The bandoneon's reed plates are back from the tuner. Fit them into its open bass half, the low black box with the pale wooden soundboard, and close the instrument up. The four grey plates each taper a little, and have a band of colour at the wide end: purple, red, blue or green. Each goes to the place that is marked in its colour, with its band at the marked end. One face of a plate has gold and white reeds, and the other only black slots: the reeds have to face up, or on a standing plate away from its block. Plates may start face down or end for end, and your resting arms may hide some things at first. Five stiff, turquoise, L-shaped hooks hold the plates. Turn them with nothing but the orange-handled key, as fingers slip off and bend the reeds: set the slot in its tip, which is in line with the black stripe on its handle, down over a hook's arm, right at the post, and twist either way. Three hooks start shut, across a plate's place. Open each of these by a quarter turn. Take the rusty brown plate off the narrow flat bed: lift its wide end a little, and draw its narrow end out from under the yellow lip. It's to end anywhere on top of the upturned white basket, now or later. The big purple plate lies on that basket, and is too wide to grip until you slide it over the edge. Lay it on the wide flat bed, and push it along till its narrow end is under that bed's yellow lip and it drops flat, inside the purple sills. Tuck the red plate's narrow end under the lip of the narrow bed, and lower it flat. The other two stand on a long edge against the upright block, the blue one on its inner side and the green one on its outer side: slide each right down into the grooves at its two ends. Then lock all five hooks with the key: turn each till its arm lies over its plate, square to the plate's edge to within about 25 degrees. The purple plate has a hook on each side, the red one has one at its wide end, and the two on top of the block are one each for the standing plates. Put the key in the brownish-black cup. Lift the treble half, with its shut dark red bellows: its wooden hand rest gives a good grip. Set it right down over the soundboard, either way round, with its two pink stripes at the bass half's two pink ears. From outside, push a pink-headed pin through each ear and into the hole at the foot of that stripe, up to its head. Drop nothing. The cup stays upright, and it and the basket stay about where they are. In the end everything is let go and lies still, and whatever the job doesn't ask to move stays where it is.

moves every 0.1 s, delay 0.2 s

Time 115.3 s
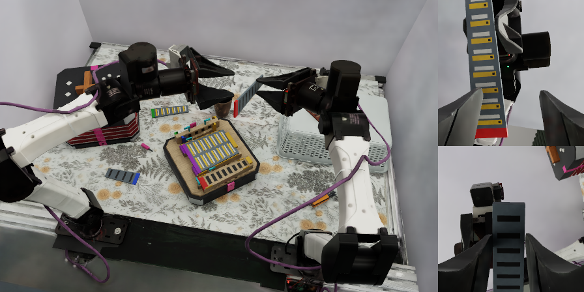C555 R524648402431523569503596471028 L510637391596509527503403523050

R492472492510494502490
R492474492509494502490
R493475491509495502490
R493476492508495502490
R494479492508495501490
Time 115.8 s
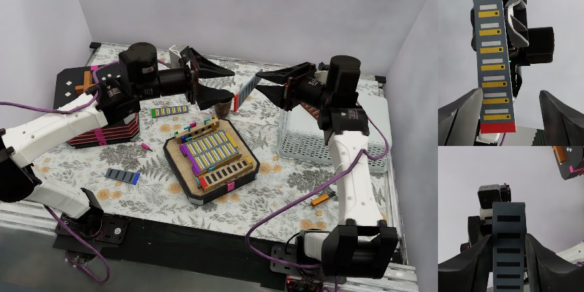C555 R524646403429520568501596473028 L510637391596509527503403523050

R496485494506497500490
R498493496503498500490
R499499498
hold
hold
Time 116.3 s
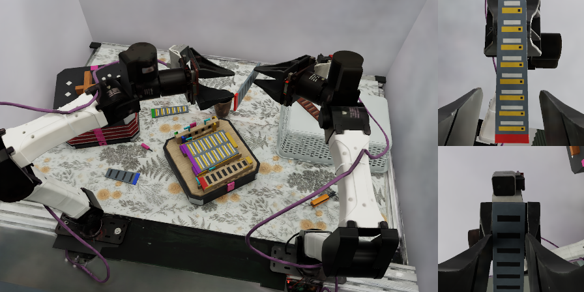C555 R522640401426514566501598480028 L510637391596509527503403523050

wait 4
R501502500
R501502501
R501503501
R501503501
R501503501 L504501502
R501503501 L509501504501499501500
R501502501 L514502506
R501502501 L518501507
R501502501 L518500507
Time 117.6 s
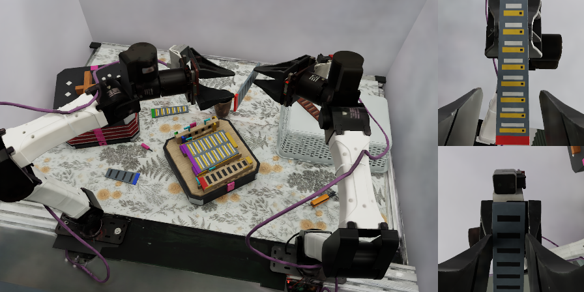C555 R522640401426514566501598481028 L510637391596510527503403524050

R501502501 L515497506
R501502501 L512493505503499498500
R501502501 L512492505503499497500
L512491506503499497500
L511492505503499497500
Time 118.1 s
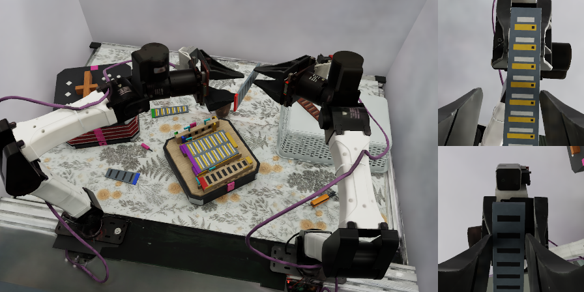C555 R522640401426514566501598480028 L515640393595512527505403525050

L509491505503499497500
L508490504503500497500
L507490503503500497500
L506490503503500497500
L505492503503500498500
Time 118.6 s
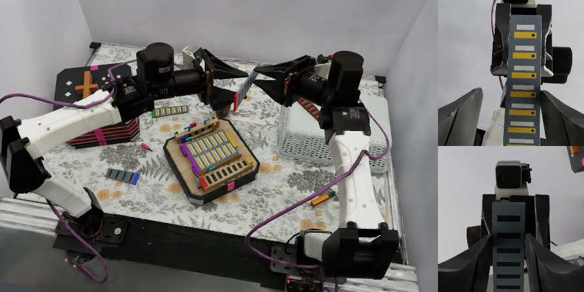C555 R522640401426514566501598480028 L517640394595512528505403524050

L505492502503500498500
L505492502503500498500
L504494502502500498500
L502496501
L501497500
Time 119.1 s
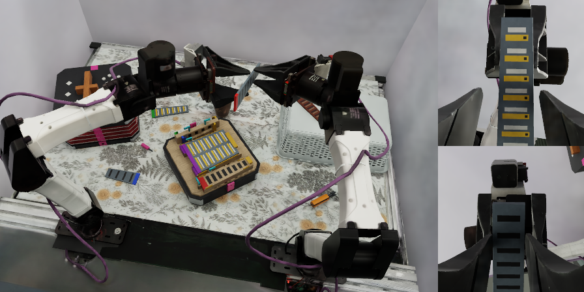C555 R522640401426514566501598480028 L518638394595510528504403523050

hold
hold
hold
hold
hold
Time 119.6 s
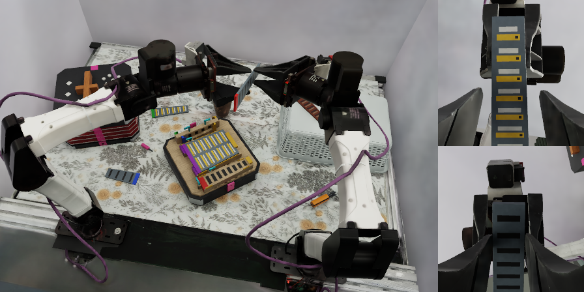C555 R522640401426514566501598480028 L518637394596509528503402522050

L500501500500500500460
L500501501500500500460
L500501501500500500460
L500500500500500500469
L500500500500500500469
L500500501500500500469
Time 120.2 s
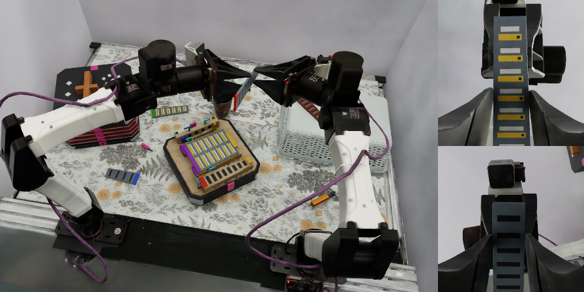C555 R522640401426514566501598480028 L519638394596509528503402522031

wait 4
R499500500500500500516
R500500500500500500516
R500500500500500500515
hold
L498497500
L498497499
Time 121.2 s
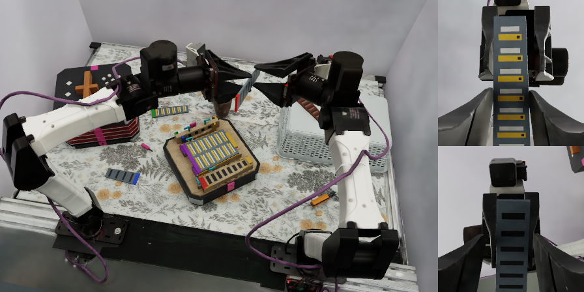C555 R522640401426514566501598480043 L519639395596510528504403522031

L498496499
L498497499
L498497499
R505499496 L498497499
R511498491 L498497499
R520501482500501497500 L498497499
R526502473501501494500 L498497499
R527510471504503480500 L499501499503500501490
R525518473507505468500 L499505500505499503490
R523516477510504457500 L502531502518500515490
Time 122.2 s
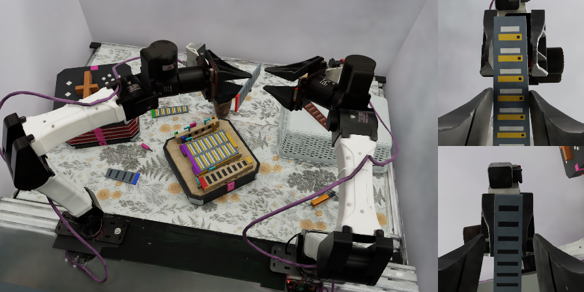C555 R531642398431518570505598480043 L519639395596510528504403522031

R525515479513504450500 L504555503529500526490
R531515481514503445500 L506580501536503536490
R537518484513501441500 L509598498537506543490
R545526489510499438500 L507610496536511547490
R551529493507498437500 L503617496536513549490
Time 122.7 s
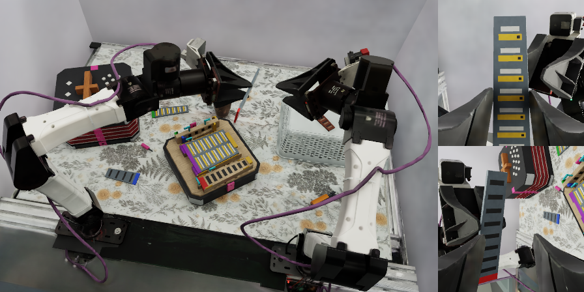C555 R540644390451539578561579499043 L520653394592524532529405486031

R556536497503495437500 L492614495536517550490
R559539499501493437500 L484608493536520549490
R561542503498490438500 L478603491533523549490
R563545506496488439500 L475601490531525548490
R563553509491487442500 L472592490527525545490
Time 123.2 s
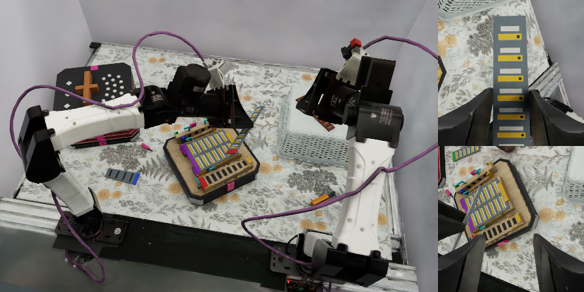C555 R558657390480559579598520510043 L520684392579553532561444443031

R564556511488486444500 L470583490523525542490
R559553514487484449500 L471570491519522537490
R555551516486483454500 L473560492516520532490
R547543516487485461500 L478553492512516527490
R541536516489486467500 L481549492508513522490
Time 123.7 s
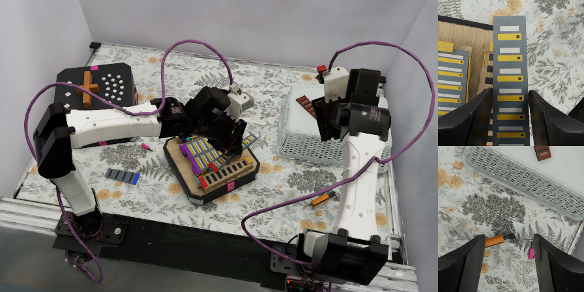C555 R575679391504576565591471529043 L515702390565569531556484419031

R531527513491489475500 L481553492504509519490
R524523511492491481500 L479558491501506518490
R518516509494494486500 L482554492500503515490
R515512508496495489500 L488546493499502511490
R510505507499497493500 L492534495499501508490
